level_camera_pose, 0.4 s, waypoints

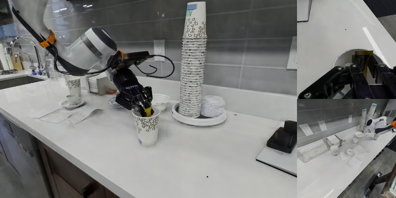R -16 223 493, 50 55 -67, -80 0 -60, 22. Camera 341, -2 34 94, 100 5 0
R496556373550555433420500440022

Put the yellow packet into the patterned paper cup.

R496556374550555433420500440000
